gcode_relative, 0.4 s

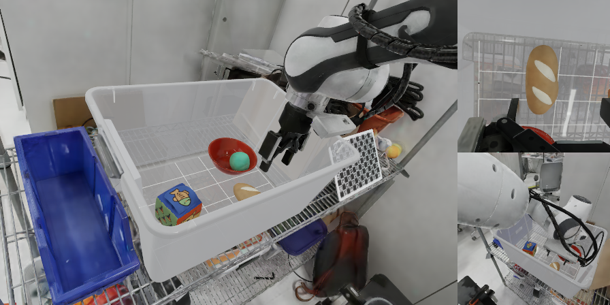R 655 -93 168, -12 12 -98, -12 98 14, 88. Camera 362 362 583, 56 -55 -62, -51 -82 26

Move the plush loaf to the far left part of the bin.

G91 G1 X1.6 Y-0.6 Z-28.0 A-0.2 B0.2 C0.3 S88.4
